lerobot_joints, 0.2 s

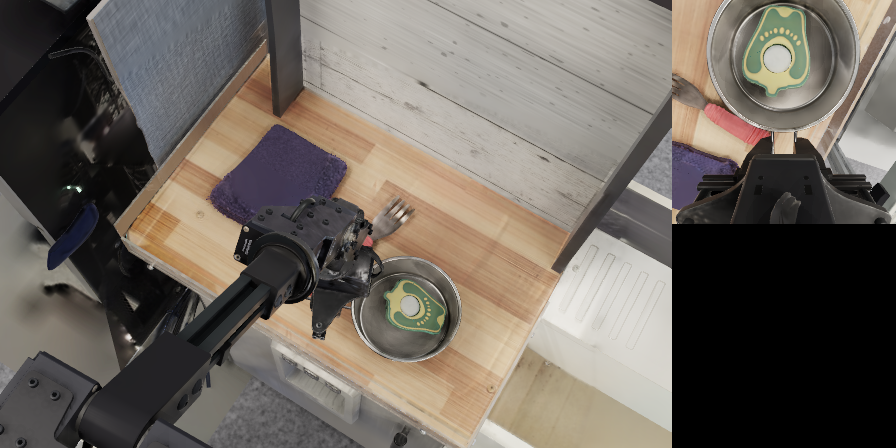R joints 6 6 33 2 49 72, 267 24 57, 0 0 -100, -92 -40 0, 20. Camera 79 -111 771, 32 22 -92, 56 -83 0
{"j1.pos": 5.9, "j2.pos": 6.5, "j3.pos": 33.4, "j4.pos": 1.9, "j5.pos": 48.7, "j6.pos": 71.6, "grip.pos": 35}

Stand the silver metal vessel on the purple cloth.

{"j1.pos": 13.2, "j2.pos": 8.6, "j3.pos": 30.6, "j4.pos": 2.2, "j5.pos": 49.7, "j6.pos": 70.7, "grip.pos": 9}
